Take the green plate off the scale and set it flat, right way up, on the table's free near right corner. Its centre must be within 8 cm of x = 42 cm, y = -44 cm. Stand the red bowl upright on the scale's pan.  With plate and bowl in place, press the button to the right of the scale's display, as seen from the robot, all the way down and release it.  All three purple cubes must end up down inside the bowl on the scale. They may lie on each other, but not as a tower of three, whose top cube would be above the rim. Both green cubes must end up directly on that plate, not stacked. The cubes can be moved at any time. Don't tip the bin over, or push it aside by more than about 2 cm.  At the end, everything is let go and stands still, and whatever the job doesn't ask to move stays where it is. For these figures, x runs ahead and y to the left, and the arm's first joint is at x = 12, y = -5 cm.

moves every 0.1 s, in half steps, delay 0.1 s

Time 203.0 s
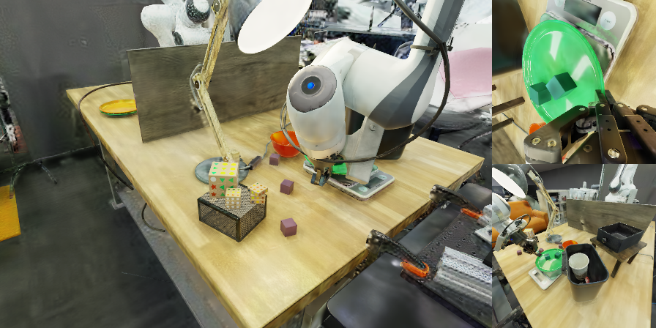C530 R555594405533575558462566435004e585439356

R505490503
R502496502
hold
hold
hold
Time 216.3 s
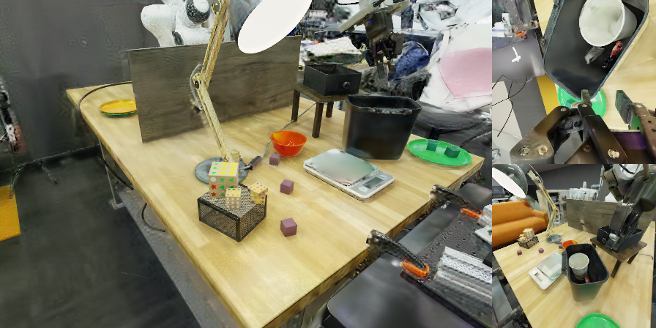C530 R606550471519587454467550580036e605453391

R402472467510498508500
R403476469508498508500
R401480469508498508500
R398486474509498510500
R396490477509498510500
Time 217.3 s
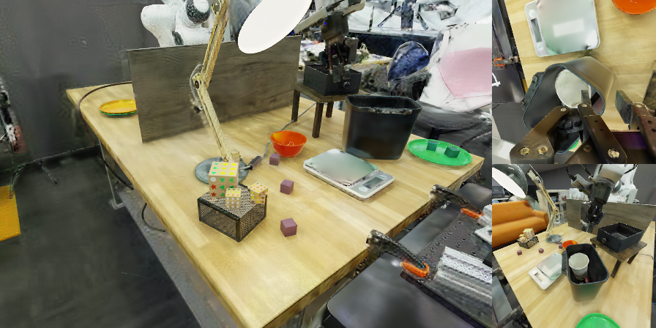C530 R570553466519592465459539582036e596450384

R403518498506500509500
R402526504506500509500
R404530510504500509500
R403534514504500509500
R402534520504500507500
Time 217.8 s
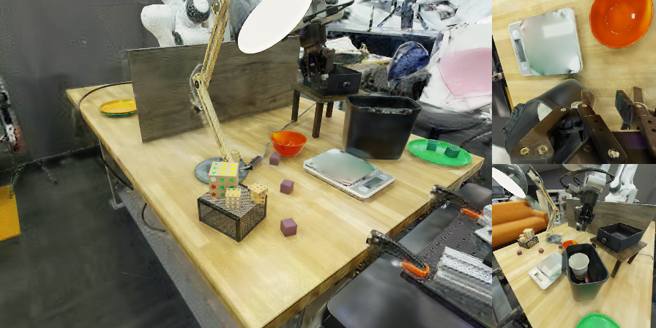C530 R554561464518594471456534583036e591453384

R402536520504500507500
R403538522504500507500
R404542520504500507500
R406546519504500507500
R414548518504500507500
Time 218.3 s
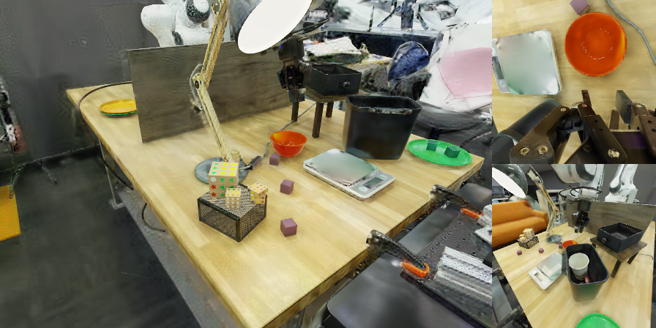C530 R540571466518595475453531583036e584460387

R424546515502502508500
R438536514502502508500
R451530511500504508500
R461522511499504506500
R469516507497504507500
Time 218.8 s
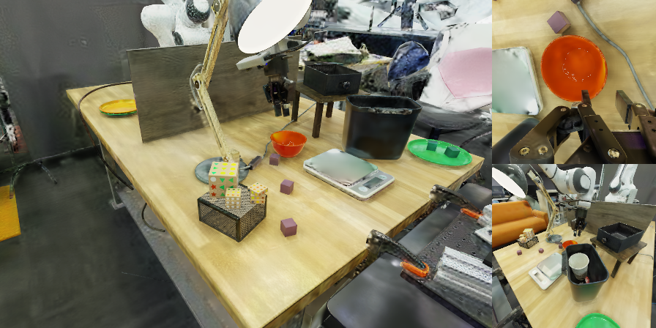C530 R531582466517596477451528583036e579468389

R471510507497504507500
R473504506497504507500
R477500505499504506500
R479500505499504506500
R480500503497504507500
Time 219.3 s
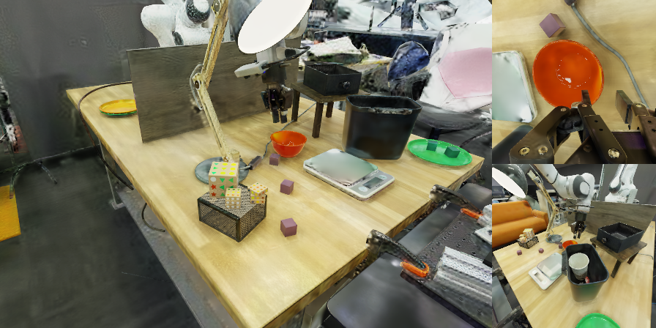C530 R530587466517596477451528583036e578470390

R482502500497504507500
R484498500497504507500
R482494500497504507500
R484488500497504507500
R482484500497504507500
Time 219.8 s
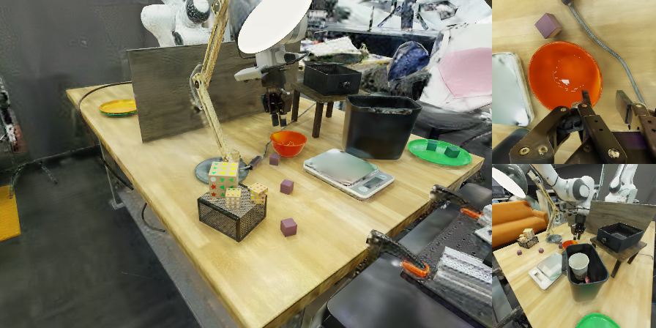C530 R530589466517596477451528583036e578471390

R484484500497504507500
R484484500497504505500
R486484501497504505500
R490484502
R496488501
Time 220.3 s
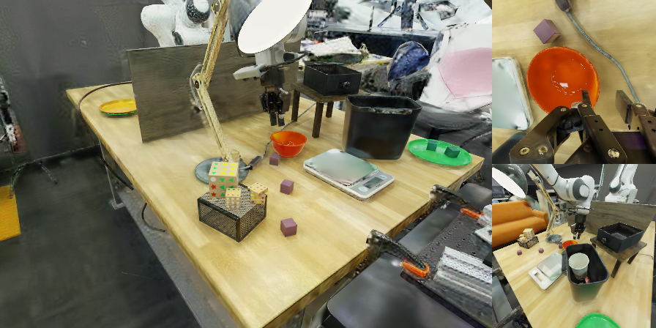C530 R528588466514596477452527583036e578472390

R502492498
R505496497
R503498497
hold
hold
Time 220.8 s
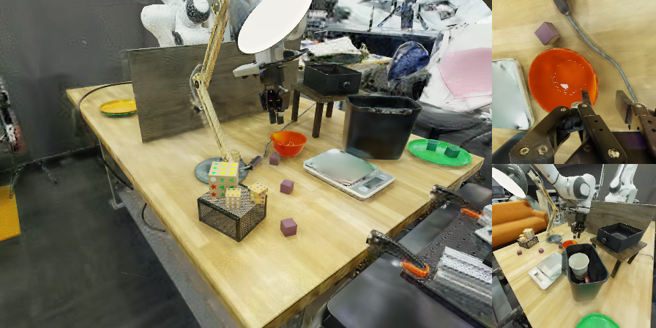C530 R528587466514596476452528583036e578472391

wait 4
R505526495
R508548490
R509556488
R508558490
R506552492
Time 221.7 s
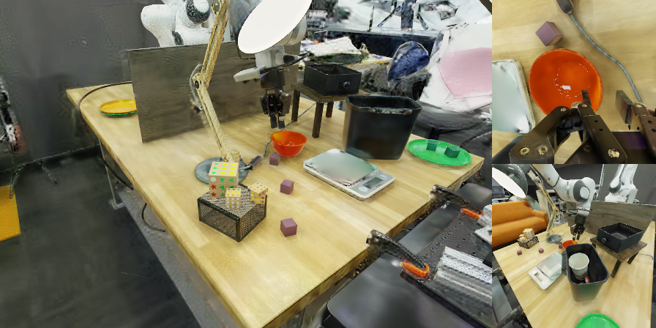C530 R529592464515595474453530583036e578473391

R503540495
R502530498
R500520498
R500512500
R500510500
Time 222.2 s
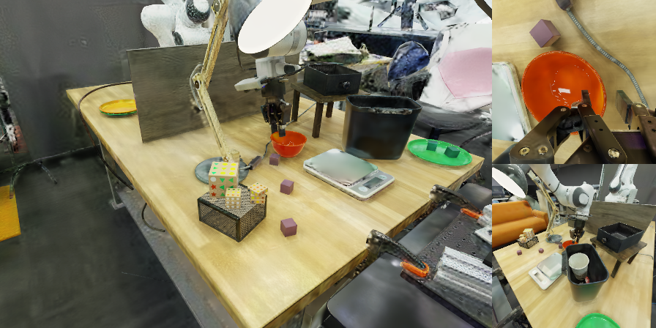C530 R530597463515595474453530583036e577475392

R500508502
R500508500
R500508500
R502506500504498501464
R502502498502498502464
R502498498502498500466
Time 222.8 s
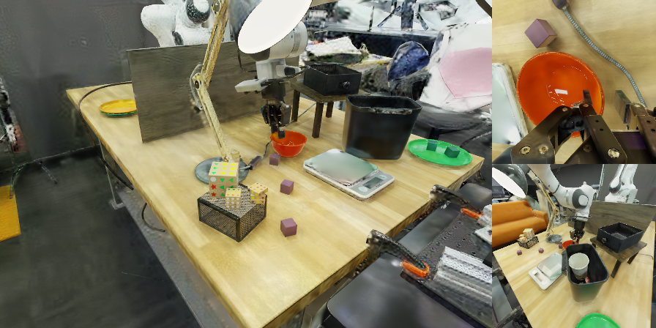C530 R530598464514596476453528584024e577475392

R502494498500498500476
R500492498500498500486
R502492498500498500495
R502494498
R502496498
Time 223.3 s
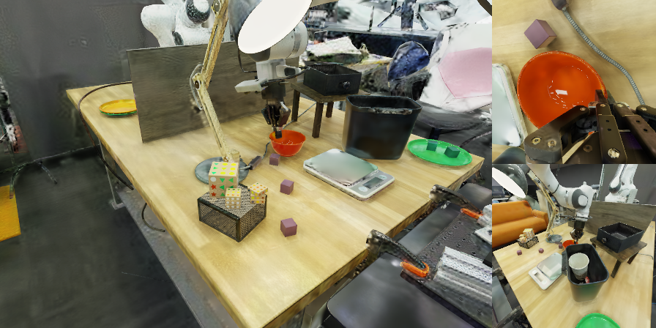C530 R529598463514596476452528583003e577474392

hold
hold
hold
hold
hold
R503494503
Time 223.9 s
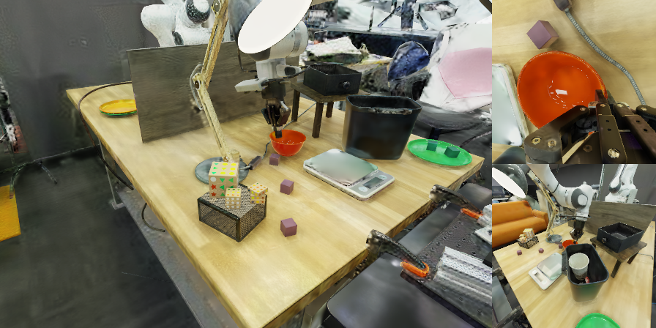C530 R530598463514596476452528583003e577474391

R502486502
R500472502
R500460500
R502464498
R505474495
R506486492
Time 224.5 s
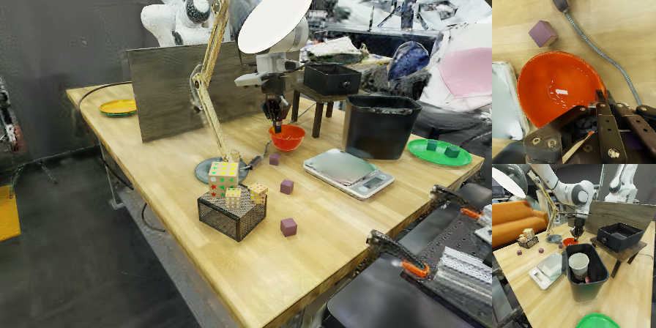C530 R529593464513597477452526584003e578472391

R508496490
R508498492
R505498495
R502496498
hold
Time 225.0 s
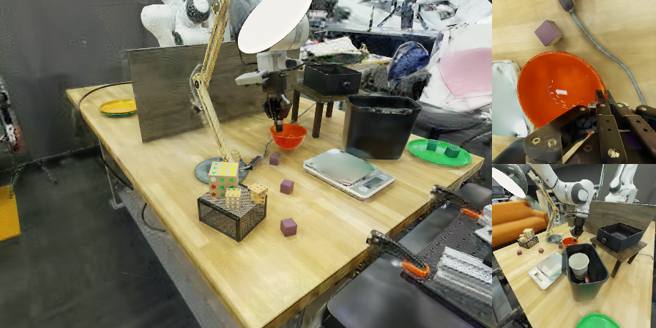C530 R530593463514596476452528583003e578471390

hold
hold
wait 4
R502482500
R505464497
R523446483
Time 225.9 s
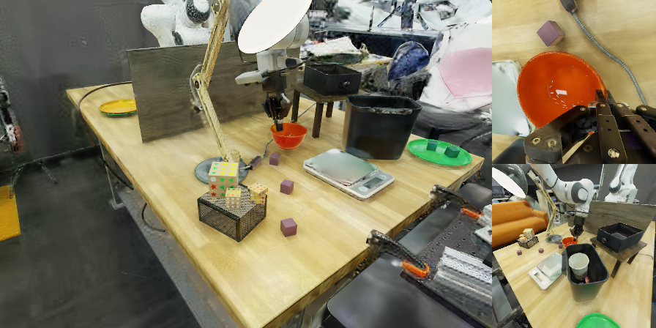C530 R530591463514596476452528583003e579469389

R538434467
R558440448502500502497
R571448433
R579462424
R583474424505498503497
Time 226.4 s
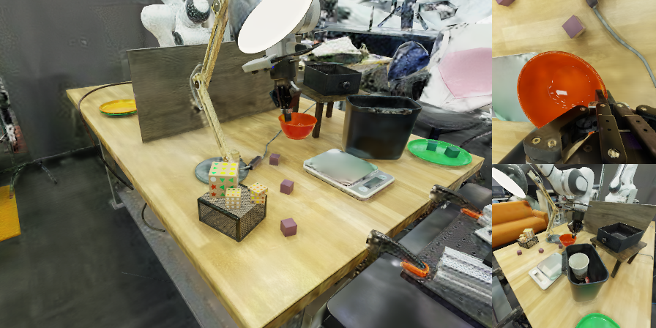C530 R538580457514596475453529583003e583458384

R583486424507498503497
R583492424507498503497
R583500424507498505497
R582504426509496504497
R575516434509496504497
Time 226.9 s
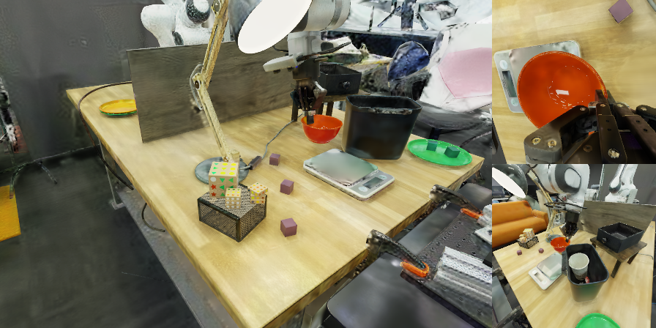C530 R552579444513596475453528583003e590446376

R567522442509496502497
R553524455507498503497
R536528471507498503497
R523530484507498503497
R515528494507498503497
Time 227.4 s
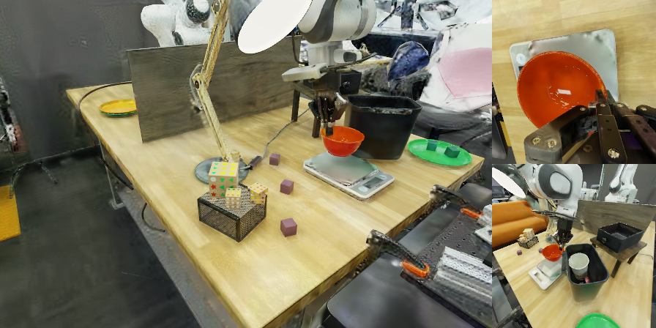C530 R562584435513596475453528584003e594441372

R510526500507498503497
R505520503507498503497
R502520508507498503497
R500522510507498503497
R498526511505498503497
